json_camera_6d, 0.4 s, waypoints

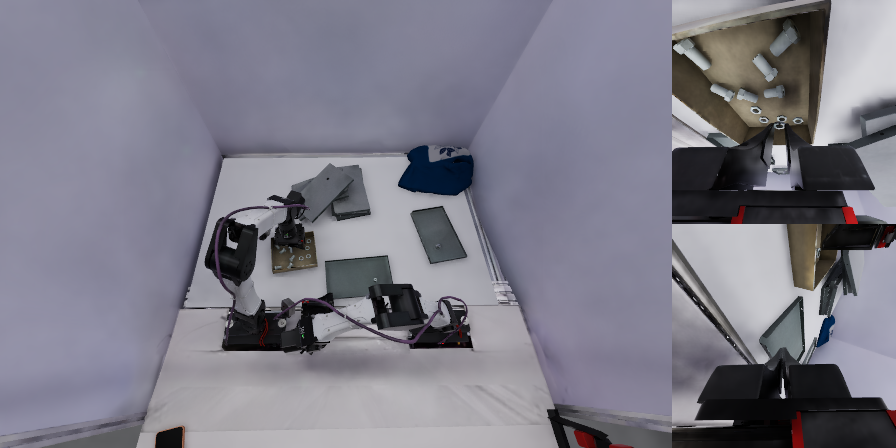R -26 244 920, -4 -43 90, 9 -90 -43, 0. L -131 79 1027, -2 54 84, -1 -84 54, 18. Camera 969, 0 -50 -87
{"right": {"position": [-0.026, 0.244, 0.920], "rotation": [-0.995, -0.061, -0.077, 0.089, -0.899, -0.429], "gripper": 0.000}, "left": {"position": [-0.131, 0.079, 1.027], "rotation": [-1.000, 0.003, -0.020, -0.013, -0.843, 0.537], "gripper": 0.018}}

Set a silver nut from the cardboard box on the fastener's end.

{"right": {"position": [-0.026, 0.244, 0.920], "rotation": [-0.995, -0.061, -0.077, 0.089, -0.899, -0.429], "gripper": 0.000}, "left": {"position": [0.006, 0.101, 0.945], "rotation": [-0.925, -0.333, 0.183, 0.380, -0.792, 0.479], "gripper": 0.000}}
